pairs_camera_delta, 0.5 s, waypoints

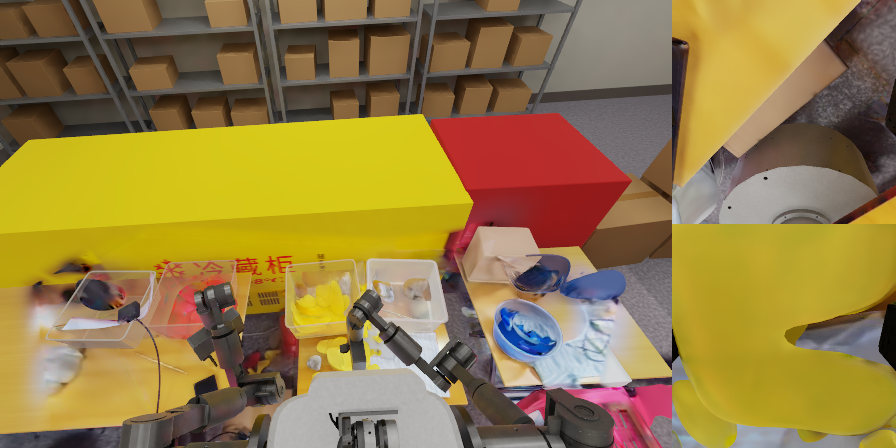R 70 493 1221, 2 68 73, -11 -73 68, 87. L -382 452 1159, 3 74 67, 71 -49 51, 94. Camera 1266, -3 -70 -71

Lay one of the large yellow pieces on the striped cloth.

R: position x=+125 y=+9 z=-46 rotation rx=-0.5 ry=+3.4 rz=+3.4 grip=-4 | L: position x=+0 y=+0 z=+0 rotation rx=+0.1 ry=+0.0 rz=+0.0
